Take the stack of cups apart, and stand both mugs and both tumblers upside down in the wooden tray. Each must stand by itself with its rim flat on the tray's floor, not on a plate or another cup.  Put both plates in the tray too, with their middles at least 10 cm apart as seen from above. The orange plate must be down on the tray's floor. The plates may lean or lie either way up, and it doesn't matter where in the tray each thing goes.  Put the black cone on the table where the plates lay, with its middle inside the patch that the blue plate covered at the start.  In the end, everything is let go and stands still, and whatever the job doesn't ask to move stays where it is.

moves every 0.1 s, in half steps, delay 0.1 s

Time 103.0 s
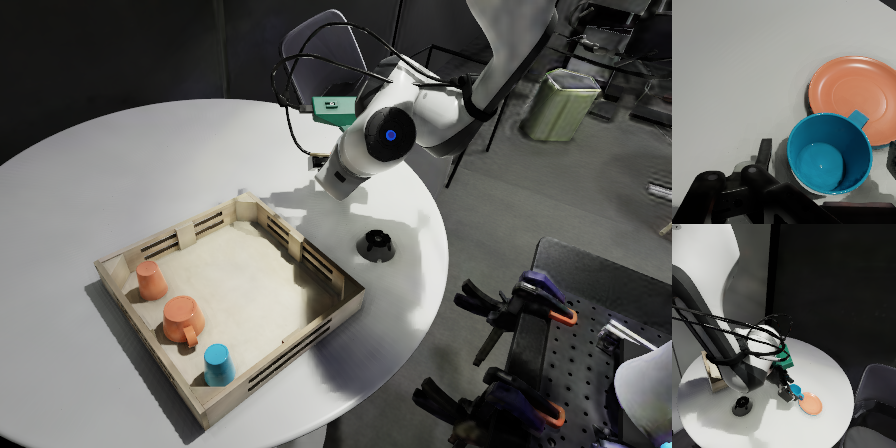C543 R518626432489567573599499516078e576492345

R502498498500500500460
R502498498500500502460
R502498498500500502460
R502498498500502500460
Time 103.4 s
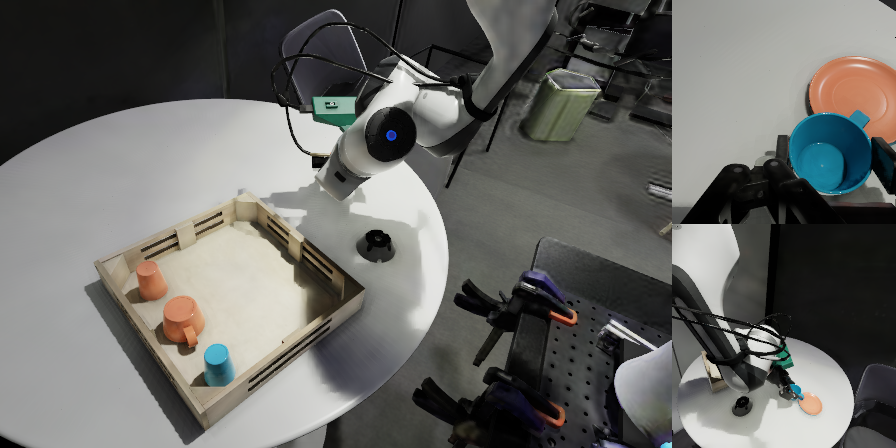C543 R518626432489567574599499516058e576492345

R502498498500502500460
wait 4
R502468500
R502436500
R489428474488502498490
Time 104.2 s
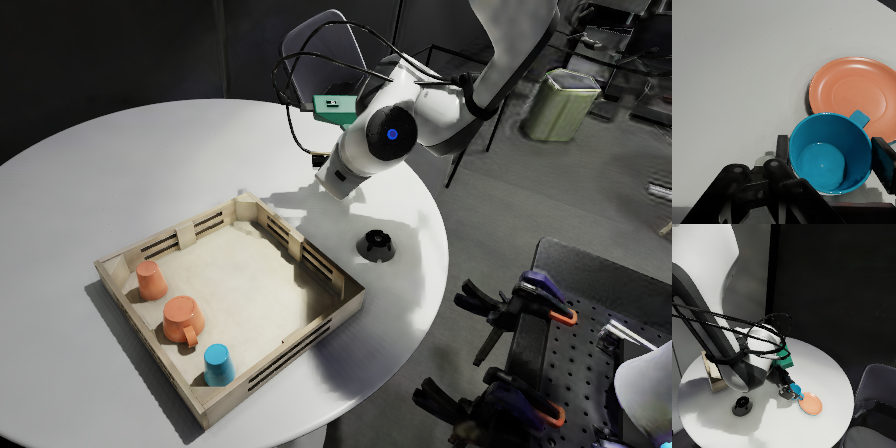C543 R517625432489567574599500515058e576491344

R480432447476502497490
R480450441474502497490
R475468431470502497490
R473482421464502497490
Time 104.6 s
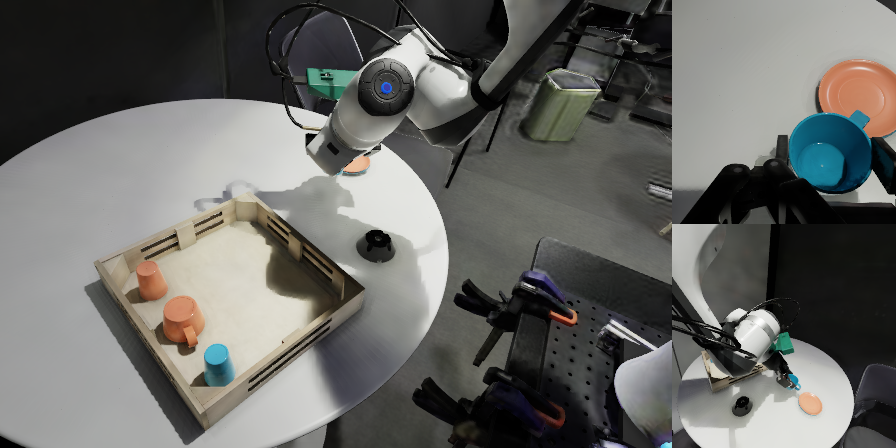C543 R514615426490574567599502512058e581485341

R475492425466502497490
R473492423464502497490
R473492421462502496490
R479494431466502497490
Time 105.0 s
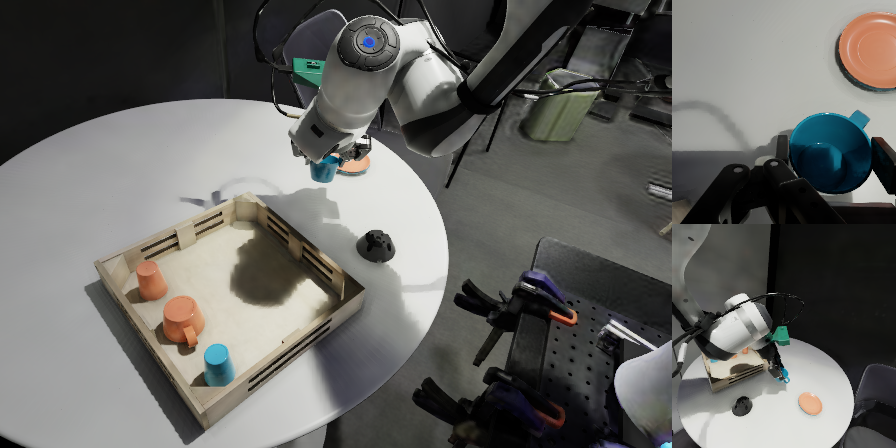C543 R508613414492585552600505508058e585481339

R479494429464502495490
R479496423462504492490
R483500433466502493490
R479500429464502493490
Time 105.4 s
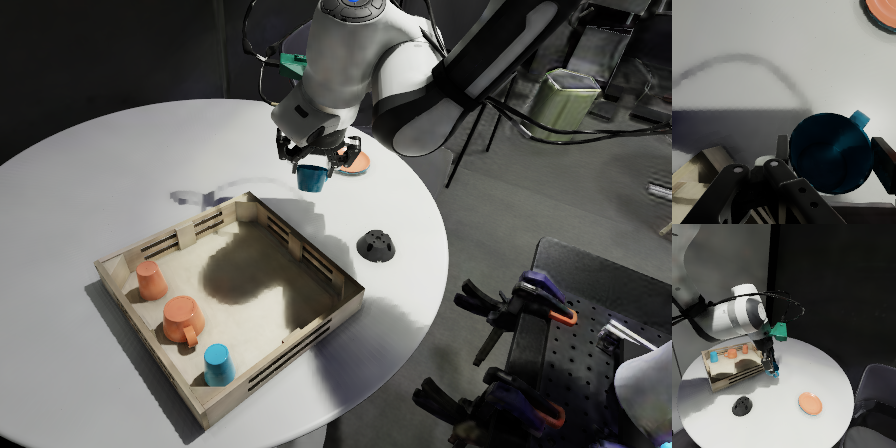C543 R503611403492593535600507505058e588479340

R473504425460504494490
R477504439466504495490
R469506437462504494490
R465510430458504494490
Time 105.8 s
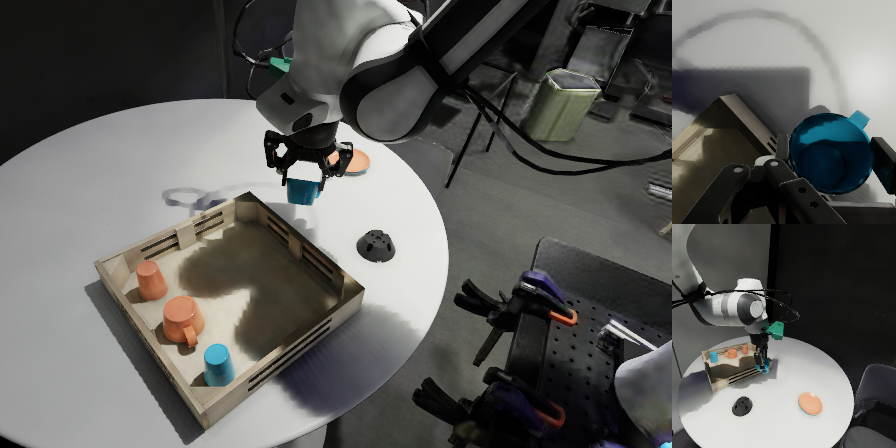C543 R499610392493598518600507501058e590479341

R466512443464502495490
R459518438460502496490
R453522430454504496490
R458524442460504496490
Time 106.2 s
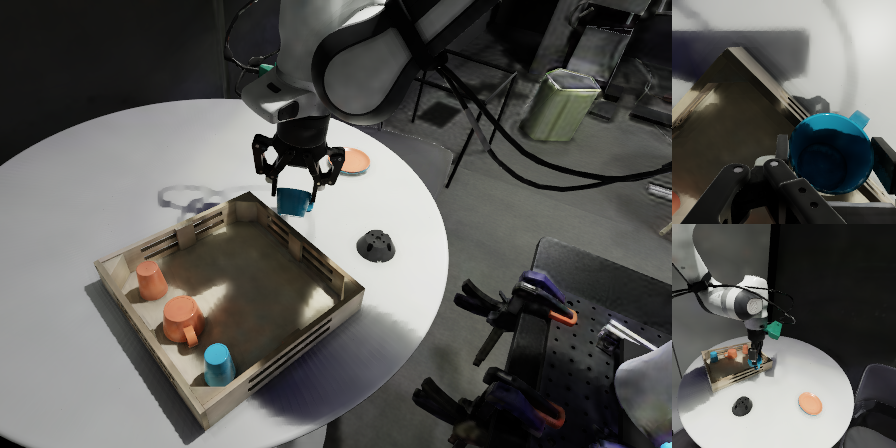C543 R496609381494600501600506497058e590479343

R453524438456504498490
R451526432452504498490
R458524446460502498490
R458532450456504498490
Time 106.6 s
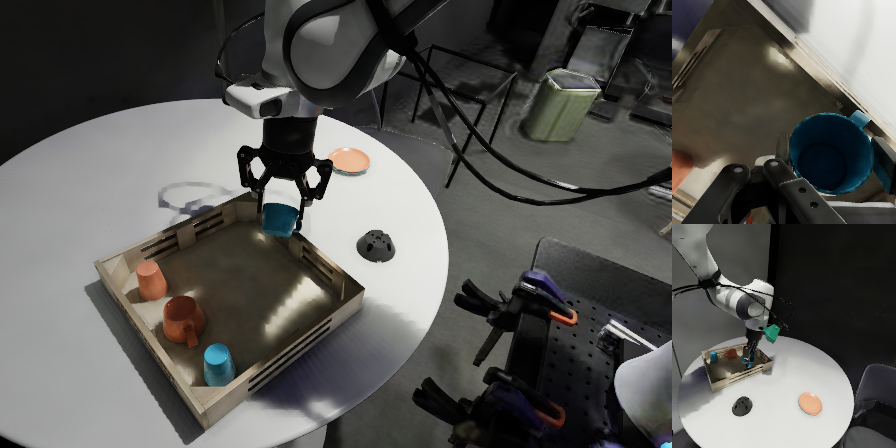C543 R491611371495598482600504492058e589483347

R460542452450504500490
R466562463442506500490
R471580477438506501490
R476580491452504500490
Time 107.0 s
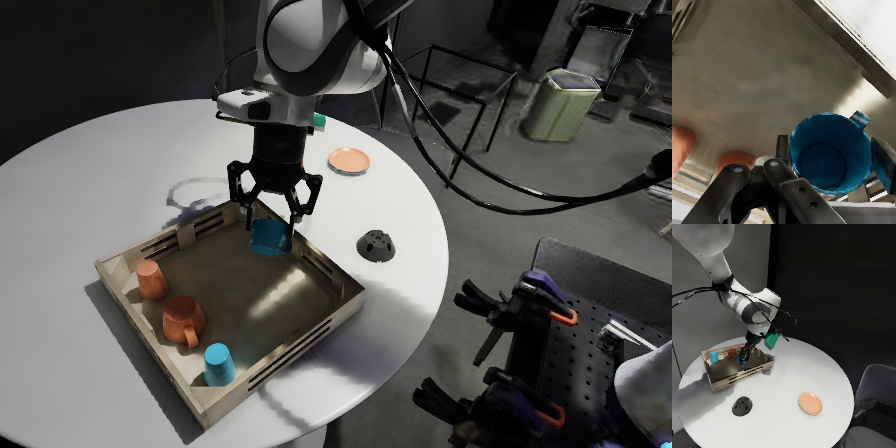C543 R488615364494593463599501488058e587490354

R478574499466502503490
R478550497478500501490
R478526491486498501490
R482510491490498502490
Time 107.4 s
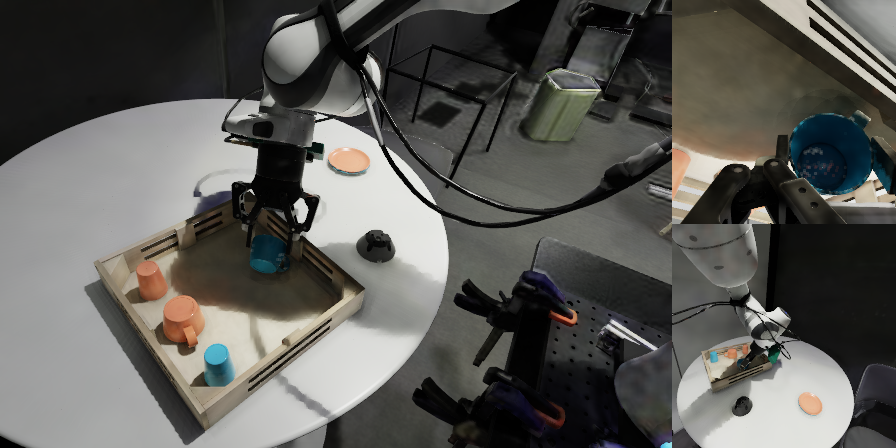C543 R488624365493586450599500485058e585500362

R486504493492496500490
R490504494492496500526
R494508496492496498526
R494510496494498500526
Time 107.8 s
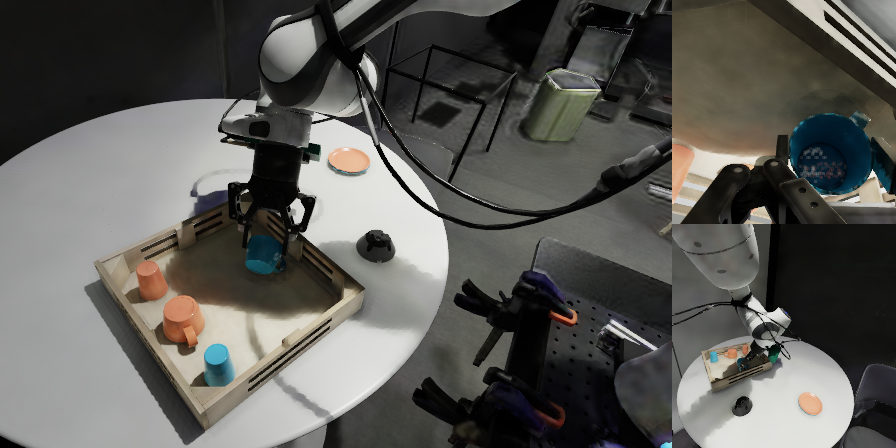C543 R486624364493586449599500486061e584502362

R494512498496498500520
R496510498498500500512
R498506500
hold
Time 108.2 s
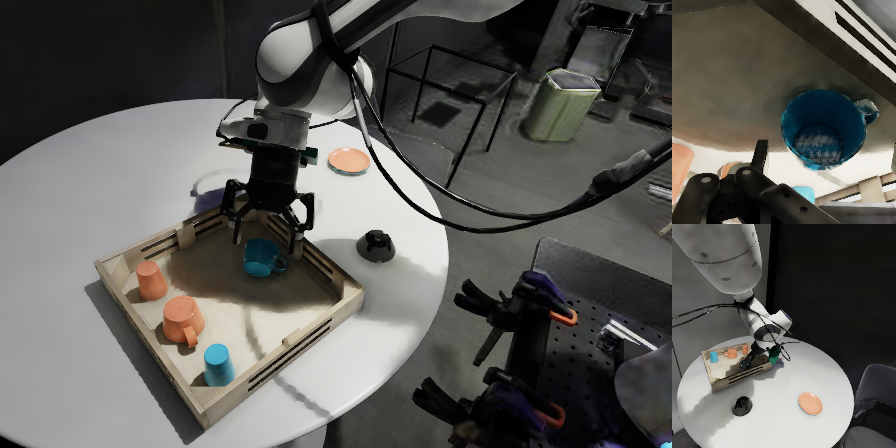C543 R485625364493584446599500486084e584504363

hold
R504498502
R504498502
R504498500
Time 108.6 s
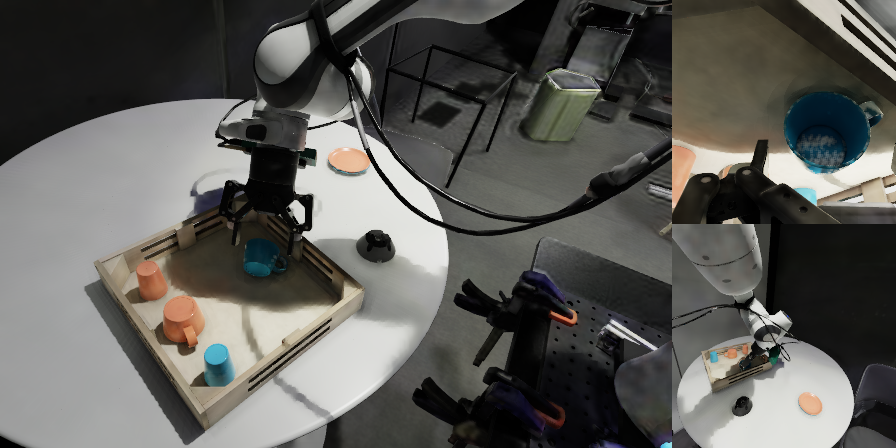C543 R485626364493584446599500486084e583504363

R504498500
R504496500
R504480502516500497500
R504464502532500493500
R504460500548502490492
R506462498559504488492
R512472495563504487493
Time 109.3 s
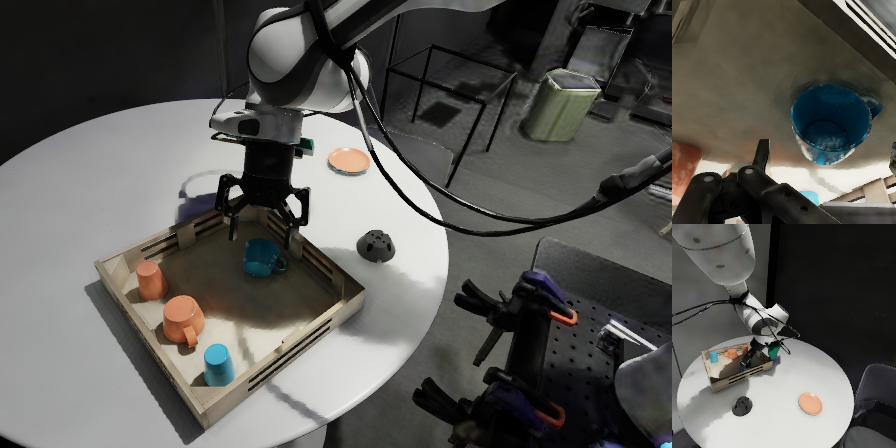C543 R484622364495590456599499486079e582499358

R516484493563506489500
R518494495563506489500
R516502495560506491500
R514504495560506493500
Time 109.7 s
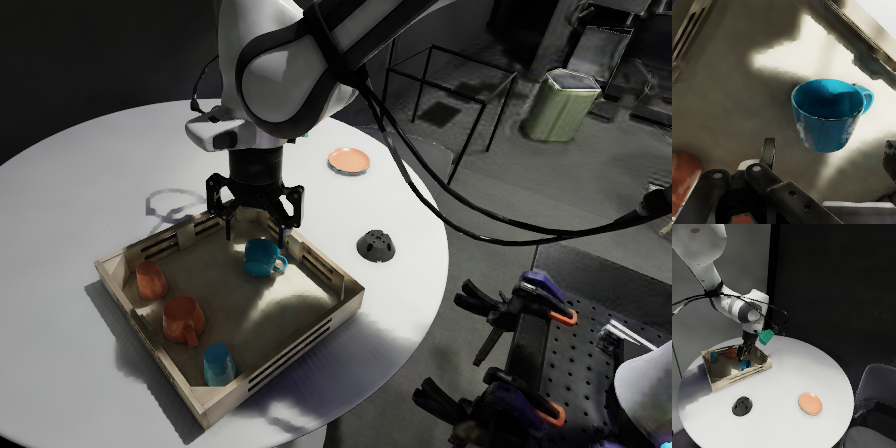C543 R483619363502599484599495485075e578490345

R510506492558504494500
R506506490558504494500
R504506488556504496500
R503506486556504496500
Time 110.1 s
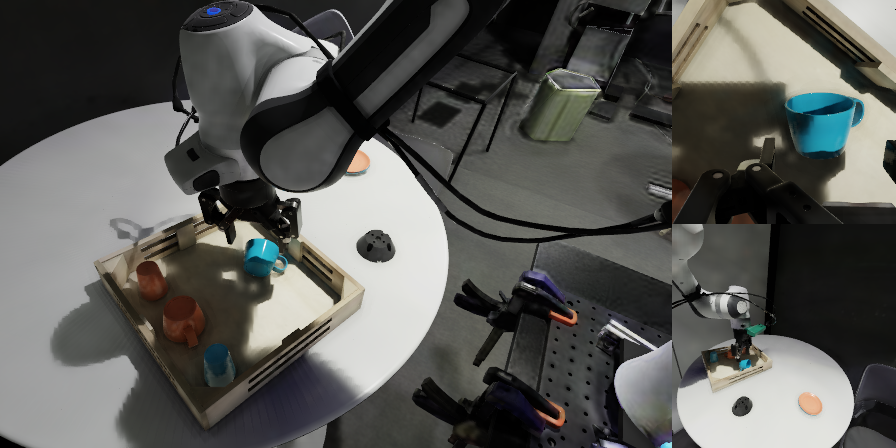C543 R484619362508599513598494482075e574487333

R505506486554502496500
R509508486554502492500
R509508486554502492500
R504510488554504492500
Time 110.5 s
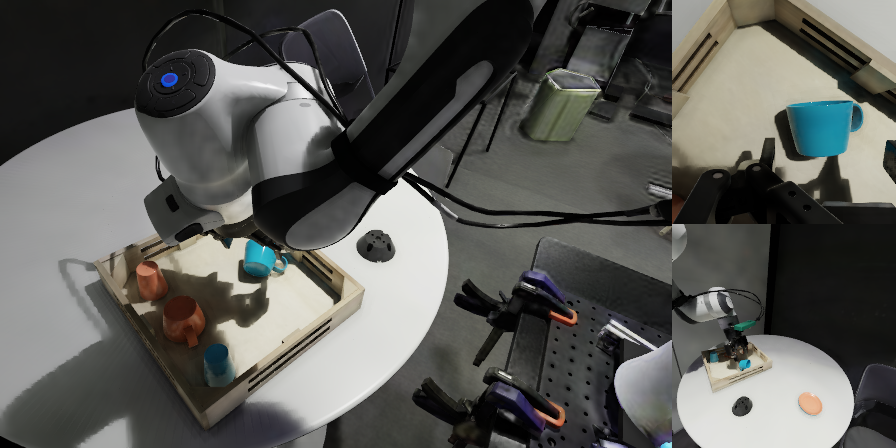C543 R484618360512591539598496479075e570487322

R497514488556502492500
R490520490556502492500
R486524491556502492500
R482528491556502492500
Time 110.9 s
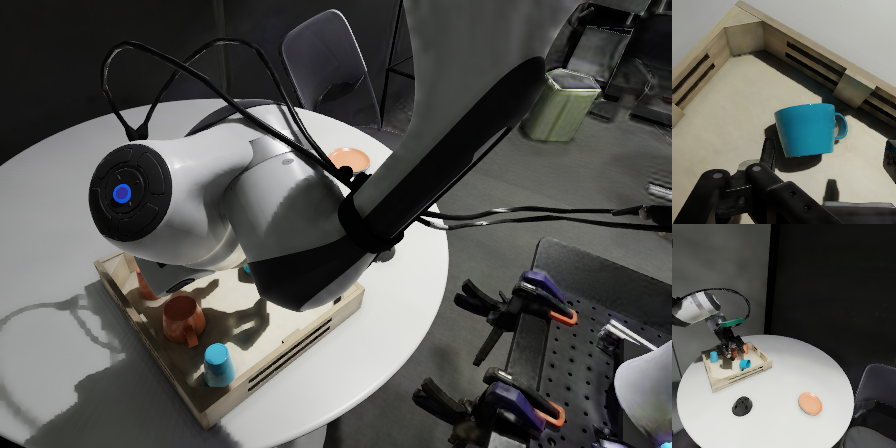C543 R485616357518576562597496476075e565489313

R480528493556500492500
R480530497540498496500
R480530501526498499500
R484528507514498503500
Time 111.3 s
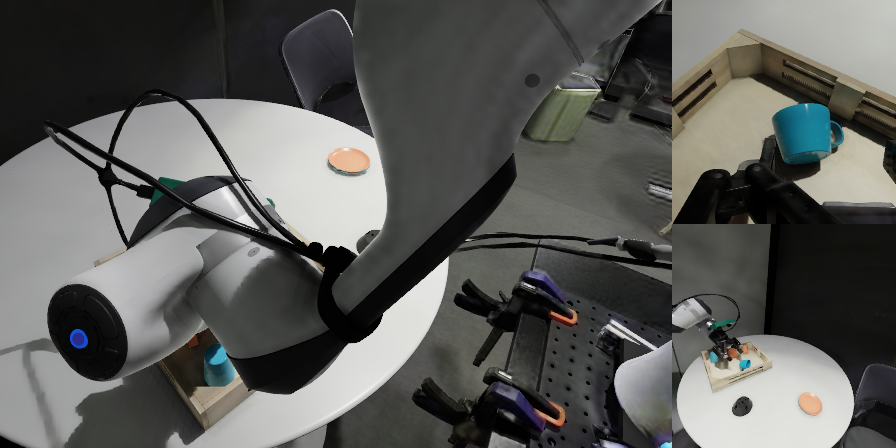C543 R485617354523559578597497474075e559496305

R486522511508498504500
R488520509504498504500
R490522506504496502500
R494524502
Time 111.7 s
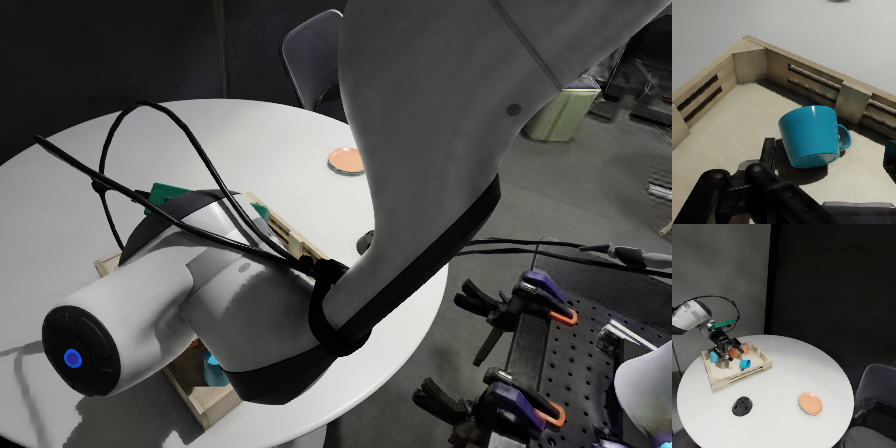C543 R484617356523556580597498474075e558499304

R496522498
R498516496
R498506498
hold
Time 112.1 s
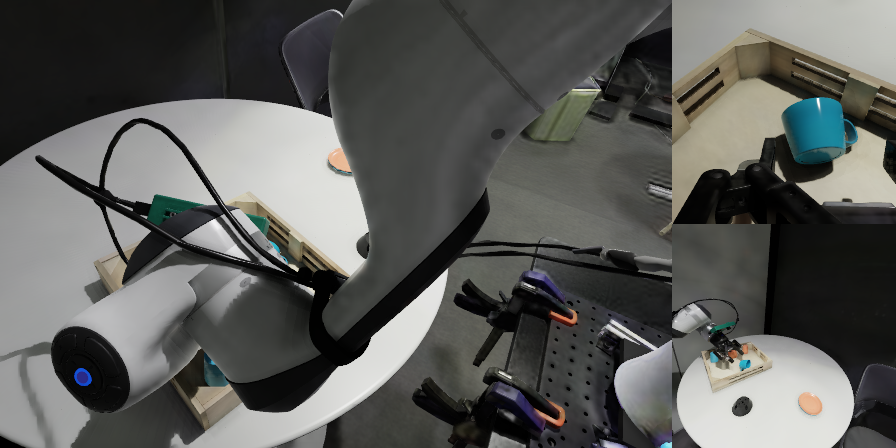C543 R483620356521555581597499475075e556501304

R500496500
R500496500
R502496498
R502496498
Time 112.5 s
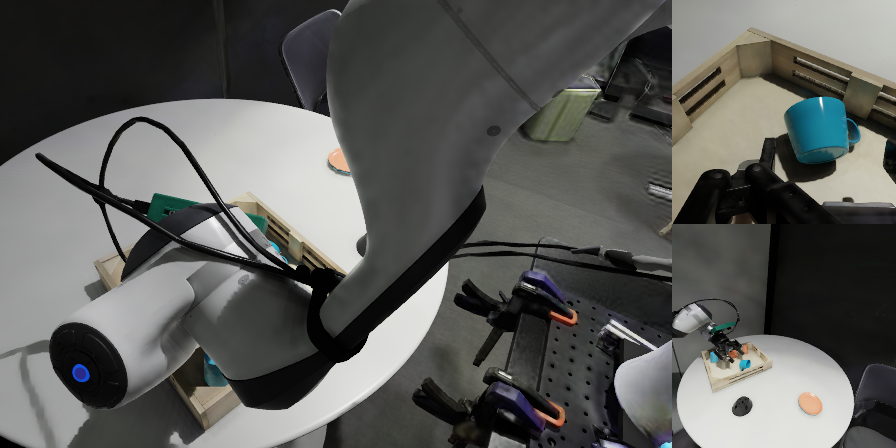C543 R483621356521555581597499475075e556501304

R502496498
R502496498
R504496498
R504496498
R506506508500494500500
R507516516500490500500
R509524522498486500500
R511528524498486502500
R511526524498488502500
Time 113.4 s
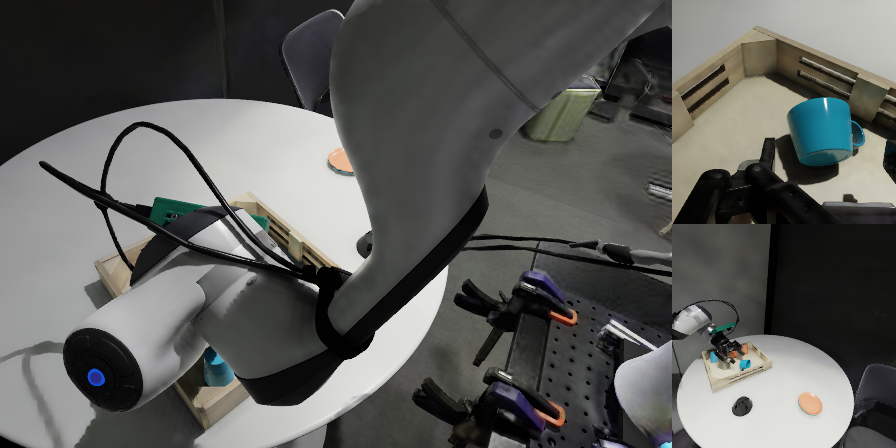C543 R483622358518554582598498479075e556501305

R509518516498492502500
R507514512498494504500
R505514512498494504500
R507516514498492504500
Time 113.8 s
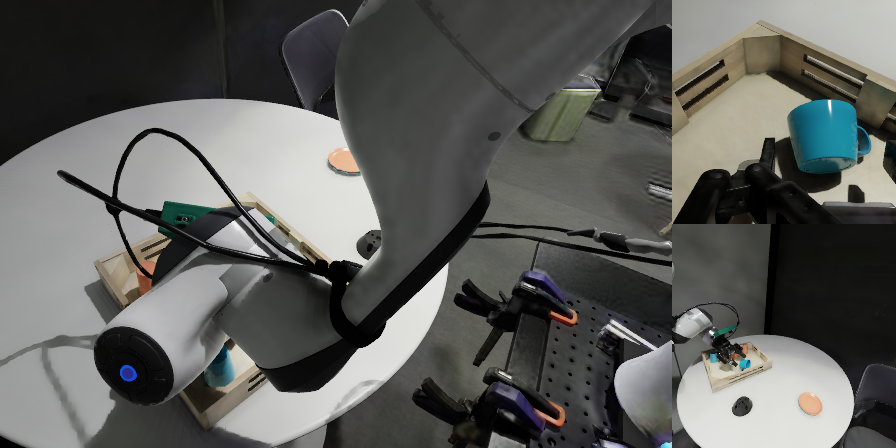C543 R484625360515554582599498483075e556501306

R509518516498492504500
R509516512498494504500
R508510508498496504500
R506506504
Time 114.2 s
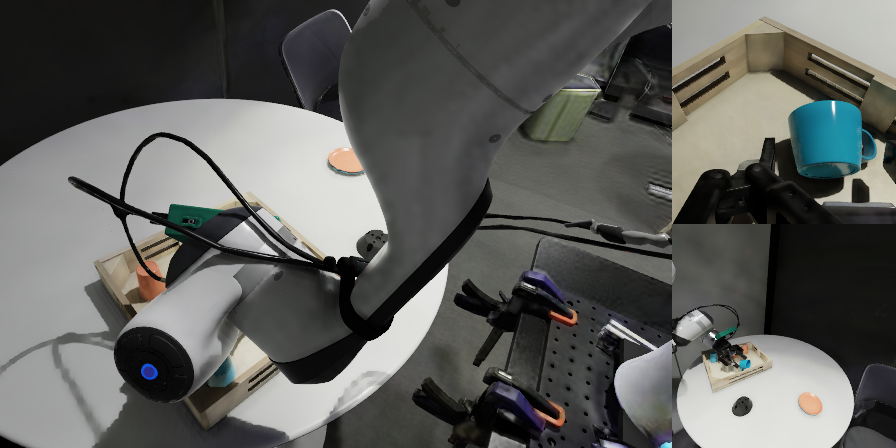C543 R484626362512554583599498487075e556501306

R504504502
R504504502
R504504502
R504502502
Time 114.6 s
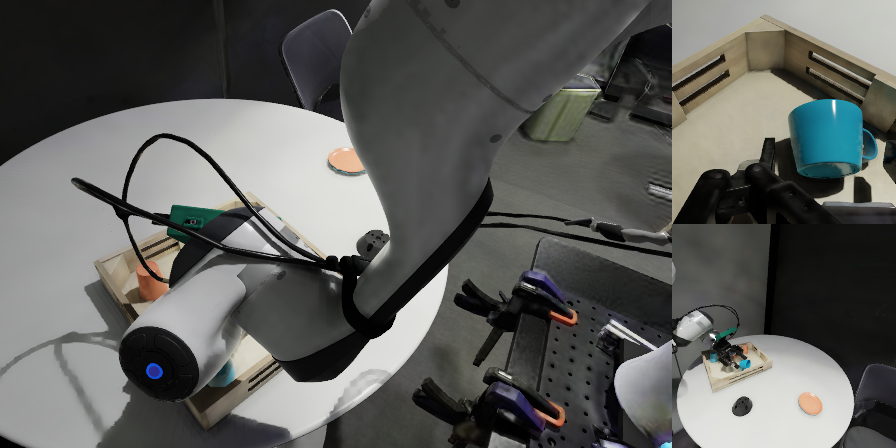C543 R484627362512555583599498487075e556501307

hold
hold
hold
hold
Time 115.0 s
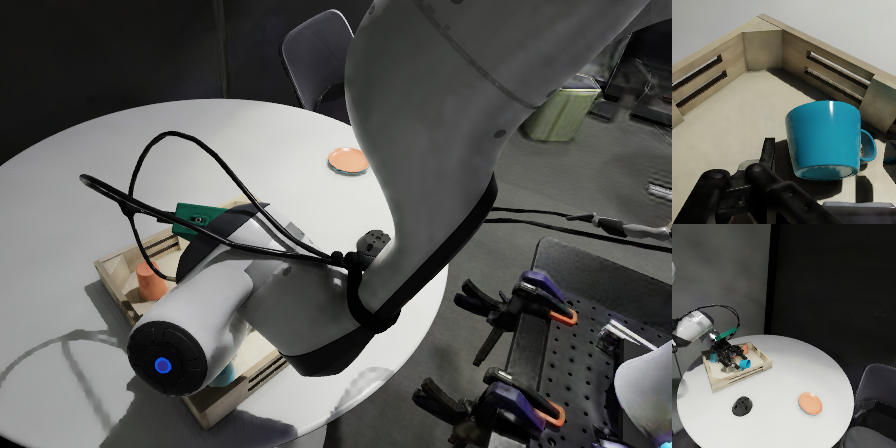C543 R485627363511556582599499488075e557500307

hold
hold
hold
hold
hold
